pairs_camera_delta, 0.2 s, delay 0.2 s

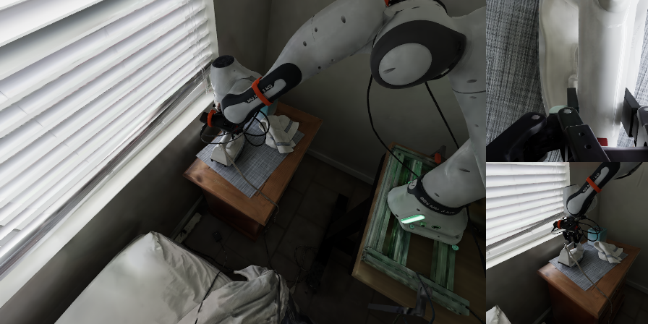R -59 -120 898, -1 52 86, -91 -36 21, 35. Camera 818, 0 -52 -86

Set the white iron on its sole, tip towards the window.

position x=+2 y=-7 z=-33 rotation rx=-0.1 ry=-5.6 rz=-9.6 grip=-35
